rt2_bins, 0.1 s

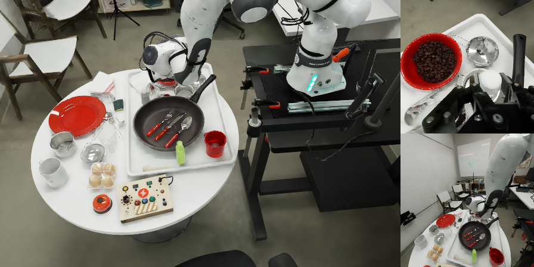R 471 -218 146, -35 -55 -76, -84 54 0, 38. Camera 513 874 1072, -7 -63 -78, -99 12 -1

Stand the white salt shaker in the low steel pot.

0 128 128 119 128 128 128 255
